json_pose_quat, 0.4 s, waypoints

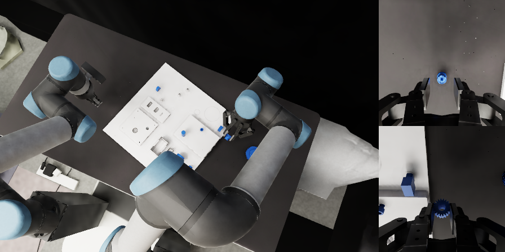R 544 -283 66, -54 15 -83, -27 -96 0, 19. L 471 259 53, 0 0 -100, -30 -96 0, 30. Camera 269 -231 1130, 22 9 -97, 39 -92 0
{"right": {"position": [0.544, -0.283, 0.066], "rotation": [0.039, -0.947, 0.129, 0.291], "gripper": 0.019}, "left": {"position": [0.471, 0.259, 0.053], "rotation": [0.000, -0.989, 0.149, 0.001], "gripper": 0.030}}

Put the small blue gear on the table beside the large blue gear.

{"right": {"position": [0.540, -0.301, 0.049], "rotation": [0.047, -0.925, 0.125, 0.355], "gripper": 0.000}, "left": {"rotation": [0.001, -0.989, 0.149, 0.001]}}
